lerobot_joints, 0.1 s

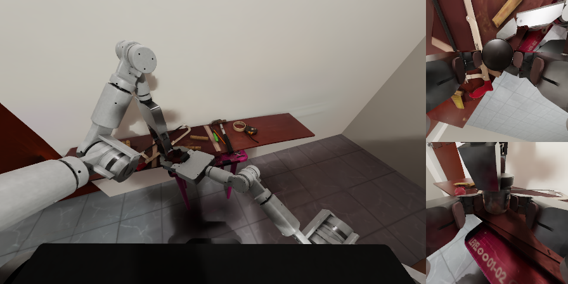R joints 126 -95 -129 -76 43 35 -23, 560 252 40, 55 79 -28, 81 -58 -4, 57. L joints -151 -101 119 -79 -28 134 1, 568 266 83, 2 0 -100, -73 -68 -1, 69. Torso joints 97. Base. Camera 59 0 633, 71 0 -70, 0 -100 0
{"right_j1.pos": 125.6, "right_j2.pos": -95.0, "right_j3.pos": -129.0, "right_j4.pos": -76.1, "right_j5.pos": 42.5, "right_j6.pos": 35.5, "right_j7.pos": -23.3, "right_grip.pos": 56, "left_j1.pos": -151.1, "left_j2.pos": -101.2, "left_j3.pos": 118.9, "left_j4.pos": -78.6, "left_j5.pos": -28.1, "left_j6.pos": 133.9, "left_j7.pos": 0.9, "left_grip.pos": 68, "t1.pos": 96.9, "forward.pos": 0.0, "left.pos": 0.0, "turn_left.pos": 0.0}

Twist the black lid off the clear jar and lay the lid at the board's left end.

{"right_j1.pos": 125.9, "right_j2.pos": -94.7, "right_j3.pos": -129.5, "right_j4.pos": -76.1, "right_j5.pos": 42.5, "right_j6.pos": 35.2, "right_j7.pos": -22.9, "right_grip.pos": 57, "left_j1.pos": -150.2, "left_j2.pos": -104.9, "left_j3.pos": 114.6, "left_j4.pos": -78.2, "left_j5.pos": -20.3, "left_j6.pos": 135.7, "left_j7.pos": -20.0, "left_grip.pos": 67, "t1.pos": 96.9, "forward.pos": 0.0, "left.pos": 0.0, "turn_left.pos": 0.0}
